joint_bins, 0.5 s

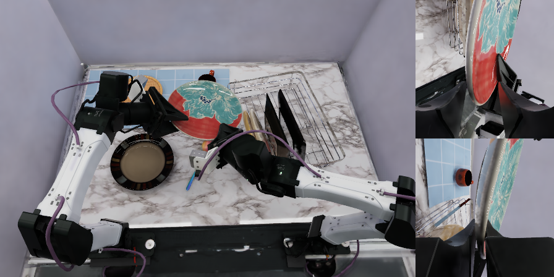R joints 64 72 54 -1 27 -74, 263 -5 269, 76 57 -32, 33 7 94, 9. L joints -13 73 74 -43 42 -57, 271 112 300, 41 -76 -51, 20 -47 86, 44. Camera -166 43 953, 50 -1 -86, -1 -100 1

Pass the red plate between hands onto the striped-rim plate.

128 128 128 128 128 128 0 128 128 128 129 128 128 110
